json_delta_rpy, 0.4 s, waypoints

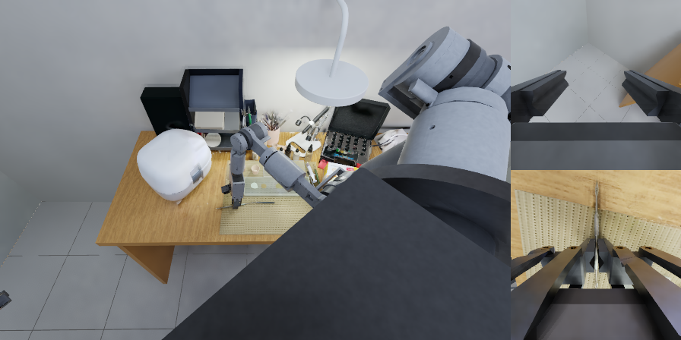R 526 -298 18, 5 9 -99, 86 -50 0, 4. L 695 469 83, 73 -1 -68, 1 -100 2, 74. Base. Head -40 52. Camera 94 -39 873, 47 -40 -79, -65 -76 0

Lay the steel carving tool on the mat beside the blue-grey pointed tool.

{"right": {"position": {"x": -5.6, "y": -4.5, "z": 24.9}, "rotation": {"roll": 0.0, "pitch": -0.6, "yaw": -0.3}, "grip": 0.00}, "left": {"position": {"x": -0.3, "y": 0.4, "z": 0.0}}, "base": {"forward": 0.1, "left": 0.1, "turn_left": 0.0}, "head": {"pan": 0.1, "tilt": 0.0}}
